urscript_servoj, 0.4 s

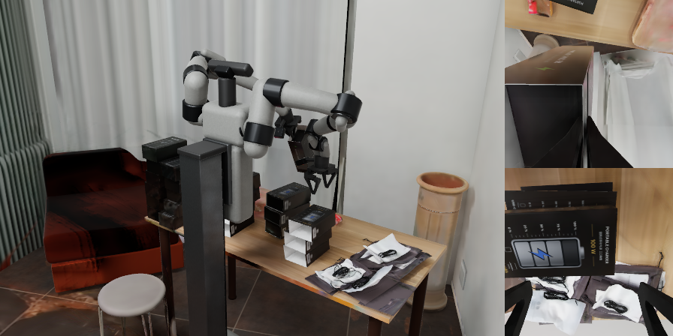R joints -69 69 -88 -132 8 53 -48, 298 -190 277, -2 -1 -100, 100 -3 -2, 89. L joints -98 41 -93 -104 -29 -11 -50, 458 60 404, 44 -1 -90, -16 98 -9, 3. Camera -1144 -1067 969, 72 61 -34, 65 -76 0
servoj([-1.2117, 1.1994, -1.5444, -2.3007, 0.1386, 0.9326, -0.8325]) # right
rq_move(3) # right
servoj([-1.7080, 0.7167, -1.6279, -1.8170, -0.5035, -0.1972, -0.8719]) # left
rq_move(247) # left

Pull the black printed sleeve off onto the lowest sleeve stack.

servoj([-1.1433, 1.3531, -1.4068, -2.2193, 0.2900, 0.5270, -0.8371]) # right
servoj([-1.6794, 0.7096, -1.5736, -1.8721, -0.2132, -0.0072, -0.9922]) # left
rq_move(254) # left
